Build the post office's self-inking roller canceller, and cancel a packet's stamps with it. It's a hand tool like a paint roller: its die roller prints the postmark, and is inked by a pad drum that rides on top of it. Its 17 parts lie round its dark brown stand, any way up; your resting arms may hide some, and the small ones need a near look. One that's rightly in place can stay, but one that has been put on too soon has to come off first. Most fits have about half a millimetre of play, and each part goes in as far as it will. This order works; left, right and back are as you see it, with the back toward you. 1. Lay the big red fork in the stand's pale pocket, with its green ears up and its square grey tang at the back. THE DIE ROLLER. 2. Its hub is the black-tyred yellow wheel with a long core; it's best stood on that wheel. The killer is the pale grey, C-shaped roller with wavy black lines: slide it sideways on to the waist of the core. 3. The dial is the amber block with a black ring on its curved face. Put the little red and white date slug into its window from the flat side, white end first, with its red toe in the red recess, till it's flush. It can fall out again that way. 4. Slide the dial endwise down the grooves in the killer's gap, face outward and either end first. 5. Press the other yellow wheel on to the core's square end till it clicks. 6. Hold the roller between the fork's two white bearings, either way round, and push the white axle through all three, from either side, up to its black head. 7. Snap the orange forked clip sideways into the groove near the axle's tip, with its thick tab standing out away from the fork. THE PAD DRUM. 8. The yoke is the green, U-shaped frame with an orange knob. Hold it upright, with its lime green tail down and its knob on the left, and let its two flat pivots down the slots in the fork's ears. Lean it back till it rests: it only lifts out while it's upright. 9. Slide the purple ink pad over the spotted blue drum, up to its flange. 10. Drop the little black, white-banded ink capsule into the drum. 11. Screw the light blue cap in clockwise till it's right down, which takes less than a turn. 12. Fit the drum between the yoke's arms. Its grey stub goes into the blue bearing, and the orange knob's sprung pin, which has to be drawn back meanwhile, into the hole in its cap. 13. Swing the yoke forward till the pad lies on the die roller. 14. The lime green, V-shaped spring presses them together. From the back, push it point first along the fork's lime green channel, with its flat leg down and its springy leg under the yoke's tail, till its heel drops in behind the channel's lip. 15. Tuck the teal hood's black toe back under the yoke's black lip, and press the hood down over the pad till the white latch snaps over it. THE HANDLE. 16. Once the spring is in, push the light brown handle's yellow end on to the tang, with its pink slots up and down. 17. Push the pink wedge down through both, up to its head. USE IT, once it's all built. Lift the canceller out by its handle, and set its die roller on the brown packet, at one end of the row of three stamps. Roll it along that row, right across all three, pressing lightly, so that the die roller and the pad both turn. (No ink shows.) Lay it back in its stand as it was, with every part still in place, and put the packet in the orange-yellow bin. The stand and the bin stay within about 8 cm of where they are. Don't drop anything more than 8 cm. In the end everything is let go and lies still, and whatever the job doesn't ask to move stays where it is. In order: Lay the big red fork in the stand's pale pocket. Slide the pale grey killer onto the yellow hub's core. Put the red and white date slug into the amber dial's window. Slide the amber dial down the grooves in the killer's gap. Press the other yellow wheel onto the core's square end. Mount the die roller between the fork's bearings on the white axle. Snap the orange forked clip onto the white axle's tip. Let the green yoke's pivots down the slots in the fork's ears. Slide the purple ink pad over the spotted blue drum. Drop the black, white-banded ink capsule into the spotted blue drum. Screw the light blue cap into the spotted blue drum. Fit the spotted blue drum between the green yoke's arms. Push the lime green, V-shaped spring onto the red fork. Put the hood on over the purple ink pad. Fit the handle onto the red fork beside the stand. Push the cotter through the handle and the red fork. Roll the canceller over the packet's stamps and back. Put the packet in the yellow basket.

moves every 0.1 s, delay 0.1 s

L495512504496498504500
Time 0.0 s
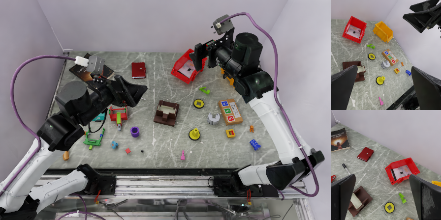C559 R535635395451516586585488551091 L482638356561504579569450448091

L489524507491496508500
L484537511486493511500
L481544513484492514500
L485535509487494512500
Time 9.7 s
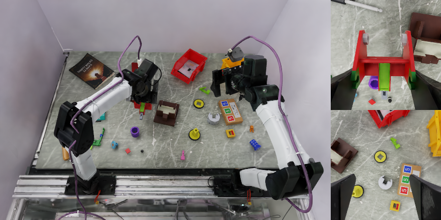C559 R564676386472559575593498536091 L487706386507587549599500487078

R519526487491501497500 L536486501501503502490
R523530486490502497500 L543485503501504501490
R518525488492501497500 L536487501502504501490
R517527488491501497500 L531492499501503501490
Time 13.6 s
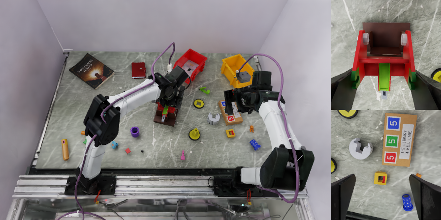C559 R584704376485583554596500527091 L510715387511587549597502475078

L500510500
L500512500
L500508500
L500506500
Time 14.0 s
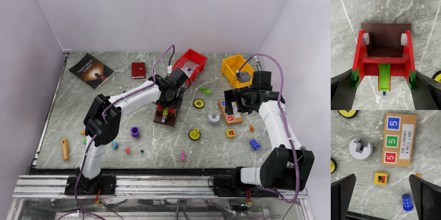C559 R584704376485583554596500527091 L510718387511587549597502476078

L500503500
hold
hold
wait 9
L500501499499500500514
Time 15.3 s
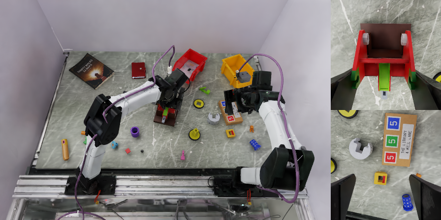C559 R584704376485583554596500527091 L510718387511587549597502476078

L500501499499500500513
L500501499499500500512
hold
hold
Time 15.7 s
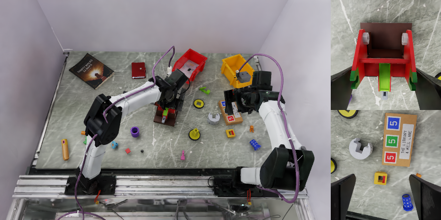C559 R584704376485583554596500527091 L510719387510587548597502476090

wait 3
L500498500
L500497500
L500497500
L501497500
L501497500
L501497501
L501497501
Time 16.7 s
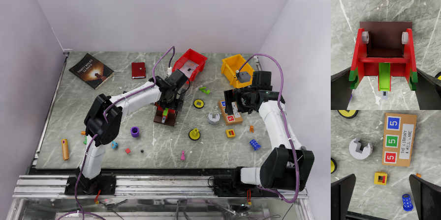C559 R584704376485583554596500527091 L510719387510587548597502475090

L501498502
hold
hold
hold
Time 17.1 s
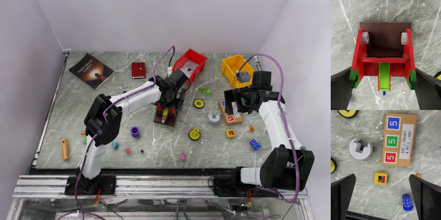C559 R584704376485583554596500527091 L510719387511587548597502475090

hold
hold
R488508499498503499488 L500494498
R476516497497506499488 L499489496
R467525497495508498491 L499485495
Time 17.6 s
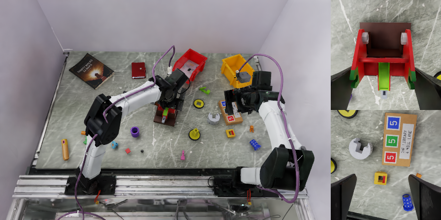C559 R582705375486583553597500526080 L510718387511587548597502476090

R463529498495510498500 L498483494
R473525503497512498500 L498482494
R481527507498513498500 L498479493
R485529509499512498500 L498476492
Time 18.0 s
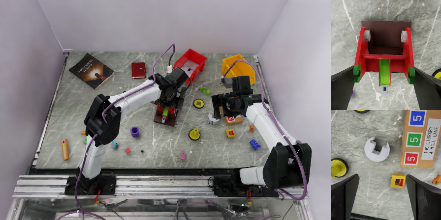C559 R570714374488587549597500523080 L510716387510588547597502476090

R489527510500510498500 L499472491
R491525511501508499500 L499469489
R495522513502506499500 L499467488
R497521514502505499500 L499465487
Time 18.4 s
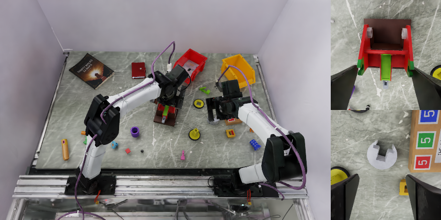C559 R568722375492588547599500517080 L510712386509588546597503476090

R497515512502503499500 L495463487503501498500
R497509508502502499500 L491460487504501498500
R497503506 L481461486504501498500
R498501504 L474462486504501498500
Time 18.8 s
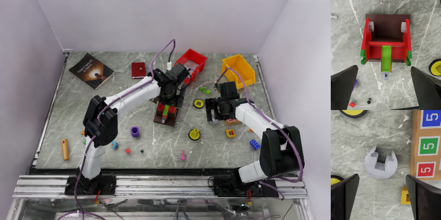C559 R568726377493587548599499516080 L508707383509588546597503476090

R498501503 L462469486504501498500
R498501501 L452479485503501500500
R499502501 L457490489
R500502500 L459493494503502500500
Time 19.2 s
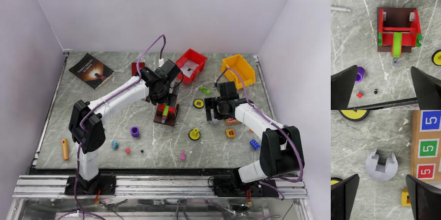C559 R567725378493587550599499515080 L497699380510587548598501478090

R501502500 L461495494503503500500
L454498492503504500500
L465494496504503499500
L466493497506504498500
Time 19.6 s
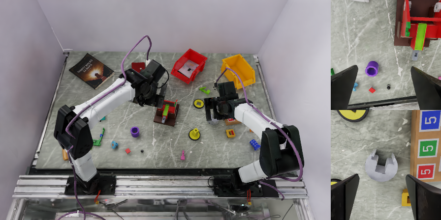C559 R567726378495587549599498514080 L485700378508588547598502479090

L466495497506505498500
L458501494504505499500
L463499496504504499500
L464498497505504499500
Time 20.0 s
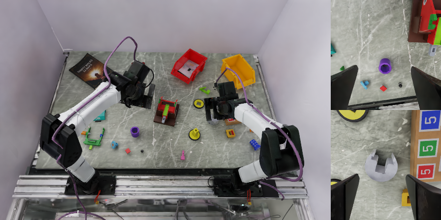C559 R567726378495587549599498514080 L473699377509587549598501480090

L464501496505505499500
L458504494505506500500
L464503496504505500500
L465502497505505500500
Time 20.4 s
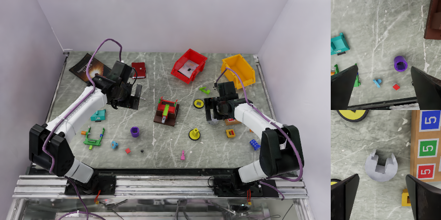C559 R567726378495587549599498514080 L460700376509586550598501481090

L467503497505507499500
L466506495504507499500
L462506495504506499500
L466505496505507500500
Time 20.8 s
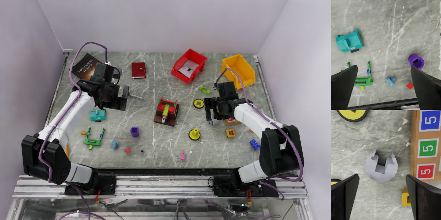C559 R567726378495587549599498514080 L449701376510585551598500481090

L478505497505507500500
L481505497504507500500
L484504498504507500500
L486504498504507499500
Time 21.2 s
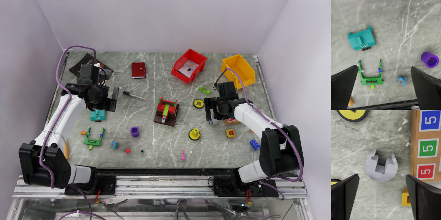C559 R567726378495587549599498514080 L441702375511585552598500479090

L485504497504505500500
L489504497504506500500
L491503498504506500500
L493503498504505500500
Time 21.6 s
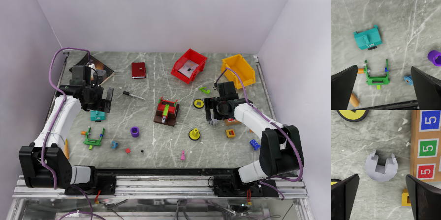C559 R567726378495587549599498514080 L436703375511584553598500479090

L494503498504505500500
L494504497504505500500
L493504497504504499500
L494503498504504499500
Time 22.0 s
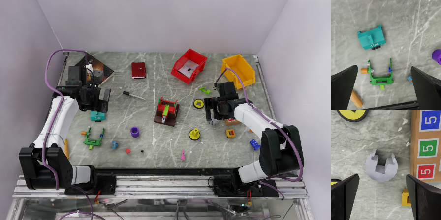C559 R567726378495587549599498514080 L433703375512584553598500478090

L497503498503504500500
L501502499503504500500
L502502499503504500500
L502502499503504500500
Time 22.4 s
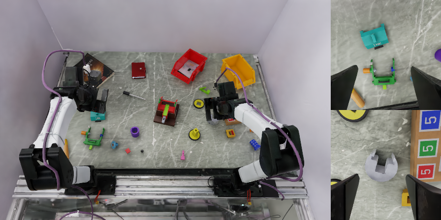C559 R567726378495587549599498514080 L432703375512584553598500478090

L502502499503504500500
L502501499503503500500
L501500499502502500500
hold
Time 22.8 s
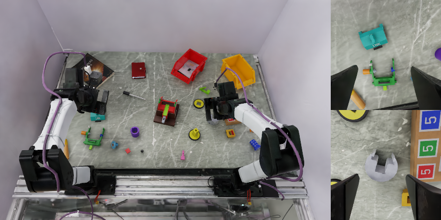C559 R567726378495587549599498514080 L432704374514583555597500475090

hold
hold
hold
hold
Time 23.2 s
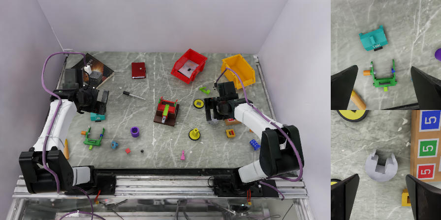C559 R567726378495587549599498514080 L432704375514582555597501474090

R499507502
R498512504
R498513505
R498511508
R498506511
R498505512503500502500
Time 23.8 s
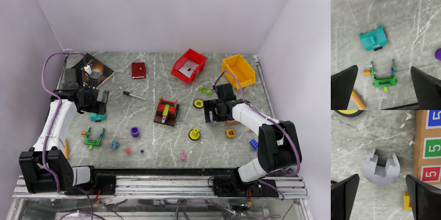C559 R567731377495588546599498514080 L432704375514582555597501474090

R498503510503500502500
R499504509503500501500
R500504509503501501500
R500506509503501501500
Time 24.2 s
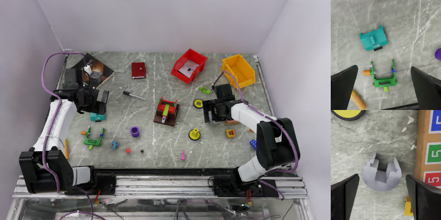C559 R567733378495588547599498515080 L432704375514582555597501474090

R500505509
R500502508503501501500
R501498508503501501500
R501497507503501501500
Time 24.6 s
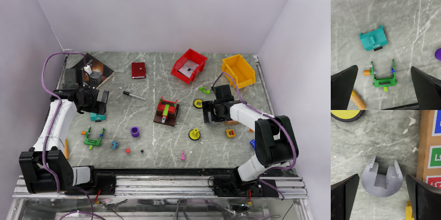C559 R567735379495588547599498515080 L432704375514582555597501474090

R501497506503501501500
R501497506
R501498505
R501498504
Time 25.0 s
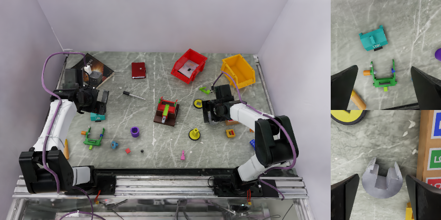C559 R566735380494588548599498515080 L432704375514582555597501474090

R501499502
hold
hold
hold
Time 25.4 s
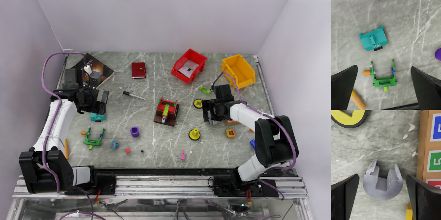C559 R566734381494587549599499515080 L432704375514582555597501474090

hold
R500499500500500500460
R500499500500500500460
R500499500500500500460
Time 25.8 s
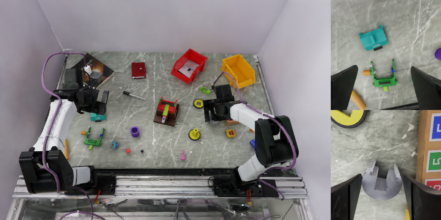C559 R566734381494587549599499514055 L432704374514582555597501474090

R500499499500500499460
R500499500500500499460
R500499500500500500460
R500490499
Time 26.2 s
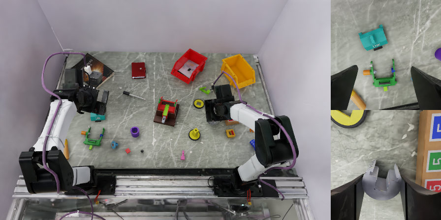C559 R566735380494587549599499514056 L432704374514582555597501474090

R499480499
R496465494500496500490
R492450491501492500490
R484443482502484501490
R478446471502477500490
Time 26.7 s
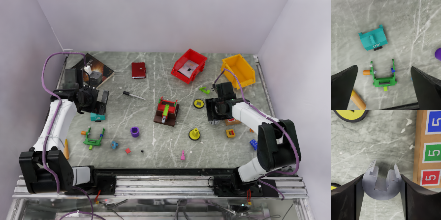C559 R566725379492587549599499517056 L432704374514582555597501474090

R473460460500472500490
R472471455498470499490
R480481467498477499490
R481486467498476499490
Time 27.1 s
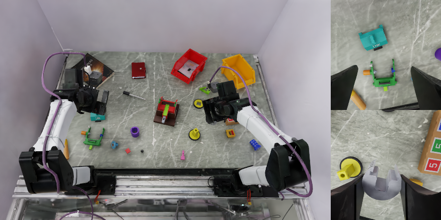C559 R558715368480586546591499540056 L432704374514582555597501474090

R479488466498475499490
R474492460499471500490
R472497456500468500490
R478509461500473500490
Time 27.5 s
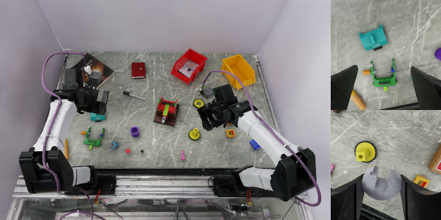C559 R552712359470586541580499561056 L432704374514582555597500474090

R484520468498478499490
R490525480498485499490
R492525490500490500490
R492521498502493501490
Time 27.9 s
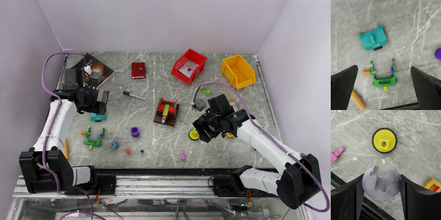C559 R549719350466588532569501572056 L432704374514582555597500474090

R491517502503495502490
R491513504503496502490
R491508505503496502490
R492508504502496502490
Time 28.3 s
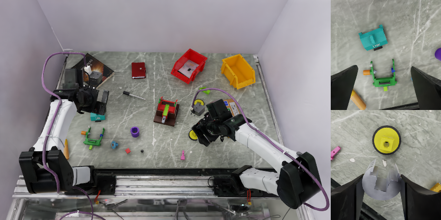C559 R549724350465588532568500573056 L432704374514582555597500474090

R493508502502496502490
R493509501501496501490
R494510500501497501490
R494510501501497501490
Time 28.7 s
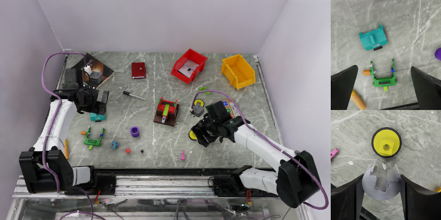C559 R549726350464587533568500573056 L432704374514582555597500474090

R494508501501497501490
R494505501500497501490
R494502501501497501490
R494501501501497501490
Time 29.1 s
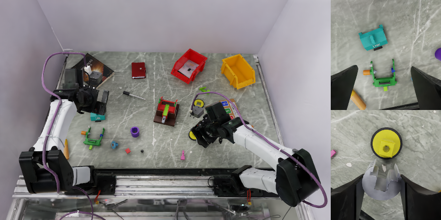C559 R549728350464587533568500573056 L432704374514582555597500474090

R495501500501497501490
R495501500500497500490
R496501499500497500490
R497501499
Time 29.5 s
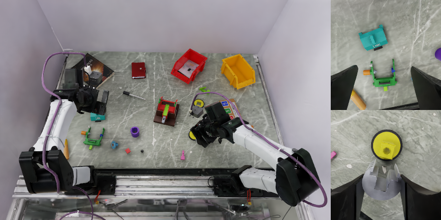C559 R548729350464587533567500574056 L432704374514582555597501474090

R498500500
hold
hold
hold
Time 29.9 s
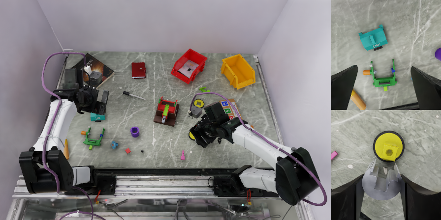C559 R547729350463587533566500575056 L432704374514582555597501474090

hold
R497501504
R495502507
R494503509
R494499509
R493495511503500502490
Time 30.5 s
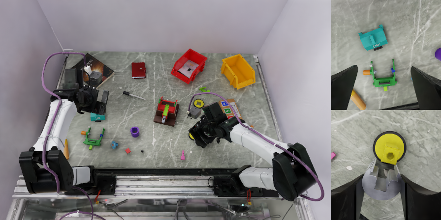C559 R547731350464588530566501576056 L432704374514582555597501474090

R492494512503500502490
R491494514503500502490
R491495514503500501490
R491492513503500502490
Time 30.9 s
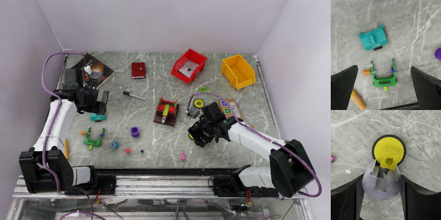C559 R546732352464588530565501576056 L432704374514582555597501474090

R493491512504501502490
R495491510503501502490
R495491509503501502490
R496492508503501501490
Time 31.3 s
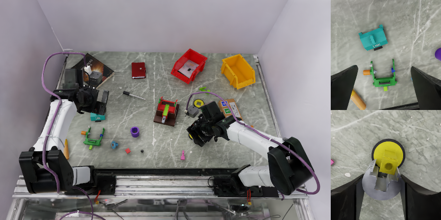C559 R545732353464588531565501576056 L432704374514582555597501474090

R496492508503501501490
R497492507
R498494505
R500498503
